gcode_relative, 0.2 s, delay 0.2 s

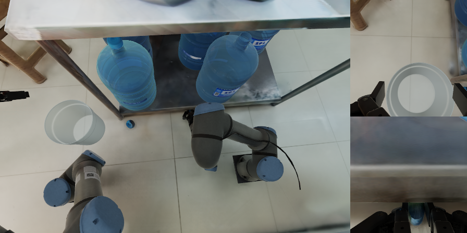R 429 -189 26, 85 3 -53, 3 -100 -1, 23. L 373 546 521, 48 -1 -88, 1 -100 1, 87. Camera 77 4 1089, 28 -7 -96, -10 -99 5

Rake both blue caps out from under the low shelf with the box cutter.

T1 G91 G1 X-5.7 Y16.3 Z-0.3 A0.0 B0.0 C7.4 S0.1
